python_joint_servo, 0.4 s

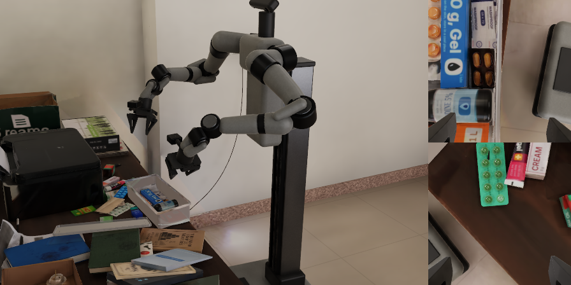R joints -5 55 -11 -134 14 65 -43, 489 -182 185, 31 39 -87, 78 -62 0, 63. L joints 4 68 -12 -132 5 30 -59, 426 173 134, 9 -52 -85, -98 -17 1, 58. Torso joints 697. Base. Camera 845 1713 832, -31 -89 -34, -94 33 0
right.servo_j([-0.092, 0.961, -0.186, -2.338, 0.249, 1.130, -0.749])
right.gripper.move(0.063)
left.servo_j([0.063, 1.187, -0.202, -2.306, 0.094, 0.528, -1.027])
left.gripper.move(0.058)
torso.move(0.697)
base.move(0.000, 0.000, 0.000)

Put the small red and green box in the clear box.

base.move(0.020, 0.000, 0.000)
